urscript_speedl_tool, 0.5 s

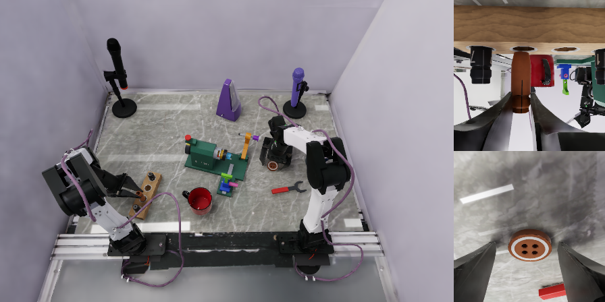R 232 963 505, 3 99 15, 97 1 -26, 75. L -305 893 331, 63 76 -16, 23 1 97, 22. Camera 978, 3 86 51, 100 -3 0

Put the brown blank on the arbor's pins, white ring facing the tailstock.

speedl(in_tool([0.000, 0.000, 0.000, 0.00, 0.00, 0.00]), a=5) # right
rq_move(38) # right
speedl(in_tool([0.017, 0.001, 0.020, 0.00, 0.00, -0.01]), a=5) # left
rq_move(255) # left
